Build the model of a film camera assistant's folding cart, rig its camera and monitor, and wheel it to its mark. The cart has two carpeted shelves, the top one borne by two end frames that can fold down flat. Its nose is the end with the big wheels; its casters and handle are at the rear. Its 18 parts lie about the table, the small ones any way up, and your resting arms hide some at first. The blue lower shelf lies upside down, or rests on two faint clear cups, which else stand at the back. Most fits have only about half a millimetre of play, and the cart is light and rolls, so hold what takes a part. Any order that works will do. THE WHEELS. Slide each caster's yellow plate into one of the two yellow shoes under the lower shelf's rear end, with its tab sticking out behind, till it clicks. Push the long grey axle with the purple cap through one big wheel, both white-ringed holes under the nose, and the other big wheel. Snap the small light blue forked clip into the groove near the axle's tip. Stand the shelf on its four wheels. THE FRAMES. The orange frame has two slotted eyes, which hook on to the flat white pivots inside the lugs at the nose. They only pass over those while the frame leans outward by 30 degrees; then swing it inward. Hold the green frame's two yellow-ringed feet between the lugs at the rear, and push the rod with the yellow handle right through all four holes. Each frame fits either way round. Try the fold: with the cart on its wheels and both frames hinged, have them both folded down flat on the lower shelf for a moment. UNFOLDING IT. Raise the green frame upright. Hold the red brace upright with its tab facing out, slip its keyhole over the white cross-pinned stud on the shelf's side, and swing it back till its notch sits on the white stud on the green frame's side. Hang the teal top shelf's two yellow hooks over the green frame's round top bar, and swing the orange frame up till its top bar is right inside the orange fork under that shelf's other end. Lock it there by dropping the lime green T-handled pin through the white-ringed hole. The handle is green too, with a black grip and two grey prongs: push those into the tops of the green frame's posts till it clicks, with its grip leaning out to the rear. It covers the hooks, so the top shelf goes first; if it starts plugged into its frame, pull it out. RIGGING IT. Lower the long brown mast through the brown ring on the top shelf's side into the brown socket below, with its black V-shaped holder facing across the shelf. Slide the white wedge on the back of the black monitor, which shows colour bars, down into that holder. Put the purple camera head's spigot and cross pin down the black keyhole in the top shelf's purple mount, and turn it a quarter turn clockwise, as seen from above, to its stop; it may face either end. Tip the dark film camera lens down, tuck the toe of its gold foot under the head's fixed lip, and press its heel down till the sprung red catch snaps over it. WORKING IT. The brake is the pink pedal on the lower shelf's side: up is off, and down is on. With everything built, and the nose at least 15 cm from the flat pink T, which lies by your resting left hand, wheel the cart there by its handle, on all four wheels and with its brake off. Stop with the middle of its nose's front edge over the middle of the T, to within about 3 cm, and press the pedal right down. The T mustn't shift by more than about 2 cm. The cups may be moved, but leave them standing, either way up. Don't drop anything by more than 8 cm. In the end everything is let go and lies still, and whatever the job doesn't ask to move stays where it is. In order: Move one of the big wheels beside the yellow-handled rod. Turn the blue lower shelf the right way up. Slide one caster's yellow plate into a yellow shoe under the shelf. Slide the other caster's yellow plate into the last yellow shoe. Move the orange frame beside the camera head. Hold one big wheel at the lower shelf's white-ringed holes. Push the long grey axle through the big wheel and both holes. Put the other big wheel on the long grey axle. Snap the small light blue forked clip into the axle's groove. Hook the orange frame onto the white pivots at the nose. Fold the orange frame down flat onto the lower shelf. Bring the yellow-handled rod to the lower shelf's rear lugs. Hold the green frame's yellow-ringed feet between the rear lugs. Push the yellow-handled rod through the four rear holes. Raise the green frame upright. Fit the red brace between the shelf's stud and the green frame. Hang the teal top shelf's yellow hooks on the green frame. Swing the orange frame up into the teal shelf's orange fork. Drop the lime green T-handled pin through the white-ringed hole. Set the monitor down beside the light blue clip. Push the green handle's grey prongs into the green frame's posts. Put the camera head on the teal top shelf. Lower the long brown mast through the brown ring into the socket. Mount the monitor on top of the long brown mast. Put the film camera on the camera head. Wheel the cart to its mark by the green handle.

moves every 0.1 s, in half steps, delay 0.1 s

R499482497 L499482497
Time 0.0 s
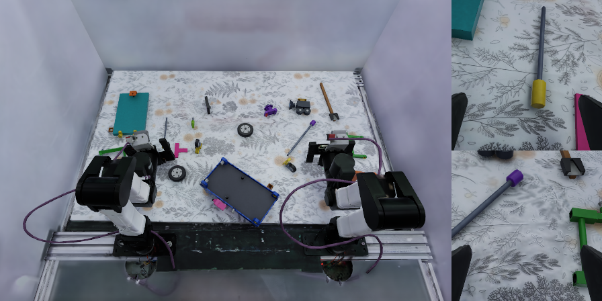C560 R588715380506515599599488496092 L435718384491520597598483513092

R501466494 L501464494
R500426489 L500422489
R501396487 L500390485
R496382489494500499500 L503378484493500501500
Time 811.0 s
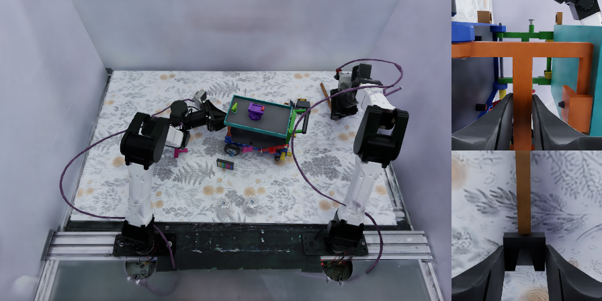C560 R608723417495588547599501511032 L508702402595501531501400501014

R509444395505478498490
R510466396504468500490
R507480403504462500490
R502484405504454500490
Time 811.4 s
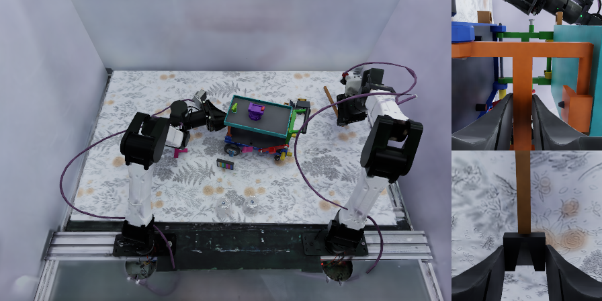C560 R610718401491588546598501518032 L508702402595501531501400501014

R498482403506446501490
R495482426507454499490
R495486421506452501490
R493490416506450501490
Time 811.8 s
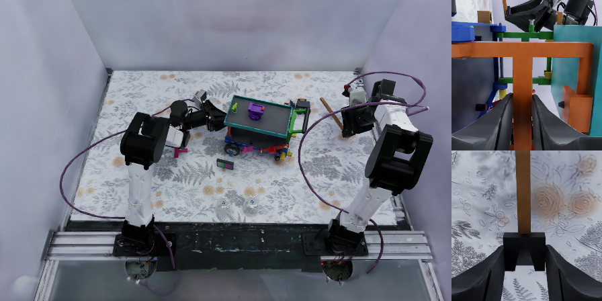C560 R611717390483588544593500536032 L508702402595501531501400501014

R489496419506454502490
R491500409506458502490
R490504408506458502490
R487510399505458504490
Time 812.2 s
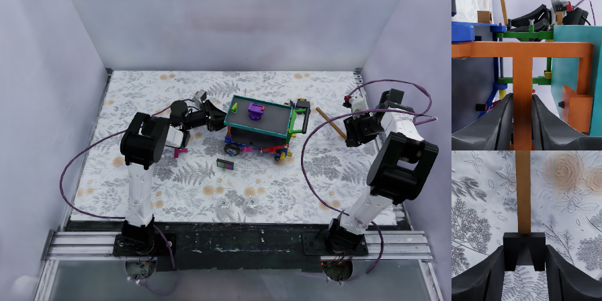C560 R612718378475588541586500551032 L508702402595501531501400501014

R489520399505466504490
R487526409505474504490
R486528422505482504490
R485524439507486505490
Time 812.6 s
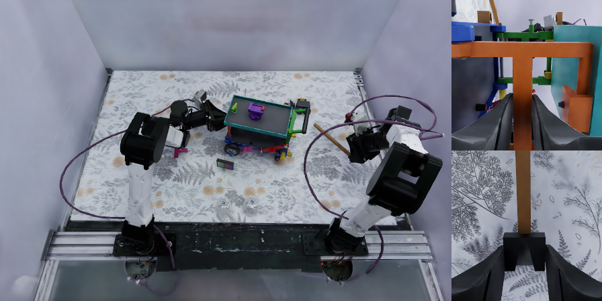C560 R612722364471588537580502560032 L508702402595501531501400501014

R488522458507488503490
R489522471510490502490
R490520483510490502490
R490516487510492502490
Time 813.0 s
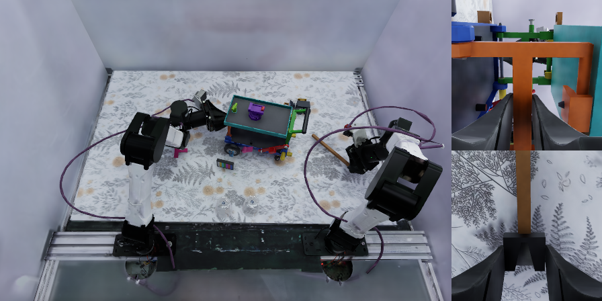C560 R611727359470589535579503562032 L508702402595501531501400501014

R492510492512494503490
R492510494509494504490
R492512494509496504490
R491514496509496504490
